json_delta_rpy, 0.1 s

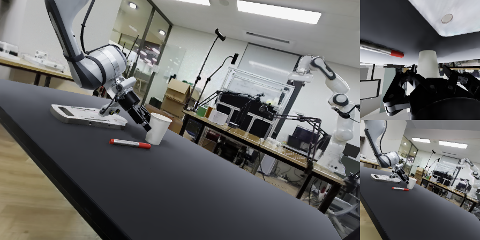R 712 32 53, 40 -78 -48, 89 45 0, 84. Camera 129 -361 227, 88 44 -15, 46 -81 37

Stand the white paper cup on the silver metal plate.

{"arm": {"position": {"x": 0.4, "y": -3.6, "z": 0.7}, "grip": 1.00}}
